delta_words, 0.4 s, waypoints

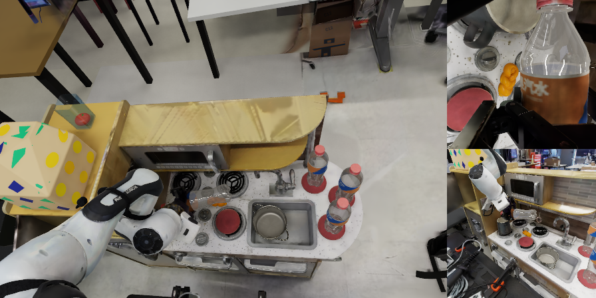R -311 959 361, 2 82 57, -17 -56 81, 65. Camera 1141, -17 85 50, 98 19 0

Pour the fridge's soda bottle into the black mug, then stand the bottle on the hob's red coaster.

R left 1 up 2 near 2 tipaway 0 close 40
